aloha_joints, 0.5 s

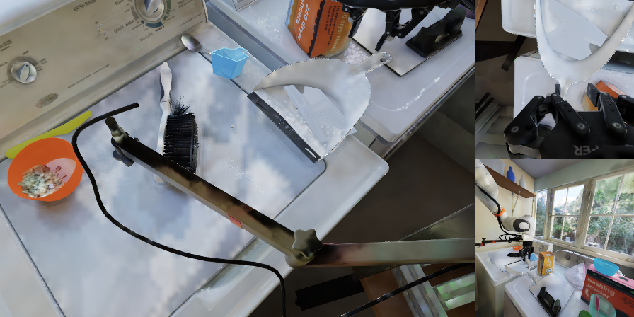R joints 25 -6 2 -139 -1 133 83, 214 -424 144, -2 0 -100, 57 -82 -1, 46. Camera 566 -62 533, -13 -44 -89, -96 28 0
[0.433, -0.101, 0.040, -2.422, -0.024, 2.321, 1.448, 0.55]

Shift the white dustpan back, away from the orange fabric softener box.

[0.407, -0.124, 0.032, -2.445, 0.001, 2.326, 1.523, 0.55]
